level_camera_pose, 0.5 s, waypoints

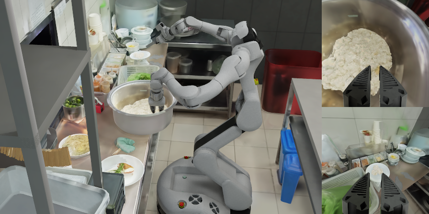R -83 1216 2759, -66 61 43, 55 0 84, 43. L -23 1399 2125, 1 92 39, 100 1 -4, 31. Base. Camera 1491, 0 54 84, 100 0 0
R479804940434561543555500584043 L494850781501592539600501496031 B500500500

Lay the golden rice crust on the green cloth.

R479804940434561543555500584044 L494828780500592540600502497030
